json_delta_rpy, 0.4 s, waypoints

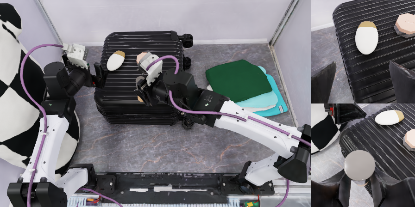R 242 86 346, 57 78 -26, 81 -59 -1, 29. L 355 257 306, 91 -34 -23, -35 -94 1, 86. Camera -171 5 969, 49 4 -87, 1 -100 -4

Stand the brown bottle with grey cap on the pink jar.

{"right": {"position": {"x": 164.8, "y": 2.9, "z": -6.4}, "rotation": {"roll": -3.3, "pitch": 2.2, "yaw": -9.9}, "grip": 0.00}, "left": {"position": {"x": -0.2, "y": -0.2, "z": 0.1}, "rotation": {"roll": 0.0, "pitch": 0.0, "yaw": -0.1}, "grip": 1.00}}
